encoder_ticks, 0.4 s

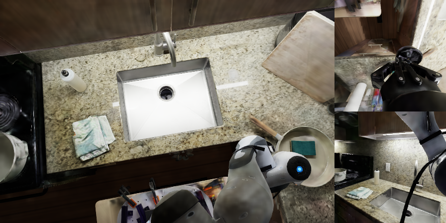R joints -14 12 -52 -140 18 158 13, 188 -500 136, 2 -19 -98, 100 -4 3, 7. Camera 276 -63 1115, 21 -4 -98, -18 -98 0
1887,2190,1454,455,2257,3842,2194,7

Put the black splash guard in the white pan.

1647,2436,1545,735,2401,3729,2205,0
